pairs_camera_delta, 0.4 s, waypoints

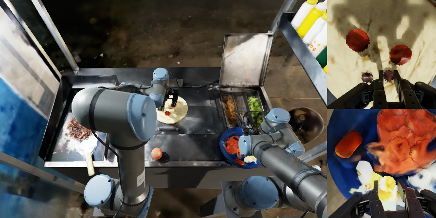R 476 227 954, 1 65 76, 5 -76 65, 36. L -7 -3 1122, 2 55 84, -22 82 -53, 20. Camera 1181, -2 -55 -83

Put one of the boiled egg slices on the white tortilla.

R: position x=+0 y=+0 z=+0 rotation rx=+0.0 ry=-0.1 rz=+0.1 grip=-7 | L: position x=+0 y=+1 z=+1 rotation rx=-0.3 ry=+0.0 rz=+0.0 grip=+11
